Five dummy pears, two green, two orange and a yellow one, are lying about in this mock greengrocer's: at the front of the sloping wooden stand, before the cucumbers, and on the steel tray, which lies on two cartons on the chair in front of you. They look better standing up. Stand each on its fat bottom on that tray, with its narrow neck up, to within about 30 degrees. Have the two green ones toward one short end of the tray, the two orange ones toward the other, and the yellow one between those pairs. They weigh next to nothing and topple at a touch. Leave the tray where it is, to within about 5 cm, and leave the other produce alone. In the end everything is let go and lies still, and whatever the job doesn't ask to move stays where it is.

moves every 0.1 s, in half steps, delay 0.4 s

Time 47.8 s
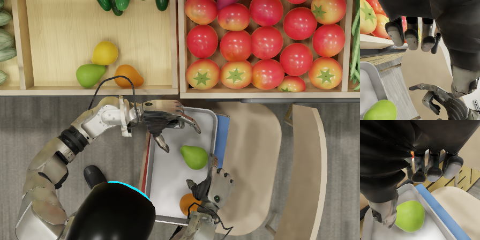C597 R477788195451585519437481425069e471740125 L465769218549527417585505552068e397746204

hold
R503512501
R505524502
R505534502
R506536499
R506536499
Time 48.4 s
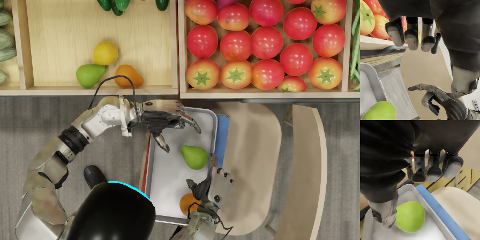C597 R477788195452585519437481425069e471741125 L466769218549527417585504552068e397746204

R506532498
R502532499
R498534501
R496532502
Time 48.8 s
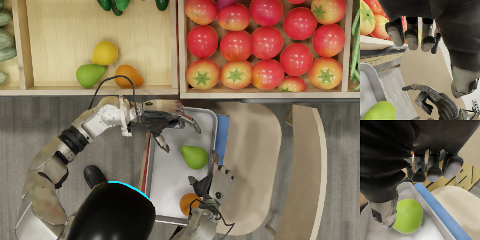C597 R478792196452585519437481425069e472742127 L465769218549527417585505552068e397746204

R490530502
R486530502
R484530503
R484530503501500502496
